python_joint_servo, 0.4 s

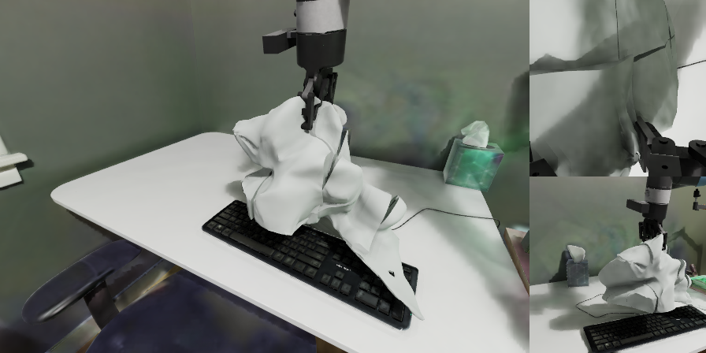R joints -188 -85 106 -113 -101 -11, 519 11 271, 1 -19 -98, 3 -98 19, 21. Camera 356 456 390, 48 -76 -44, -85 -53 0
arm.servo_j([-3.289, -1.489, 1.842, -1.964, -1.762, -0.184])
arm.gripper.move(0.021)

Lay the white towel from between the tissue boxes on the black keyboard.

arm.servo_j([-3.232, -1.424, 1.877, -2.050, -1.765, -0.128])
arm.gripper.move(0.000)
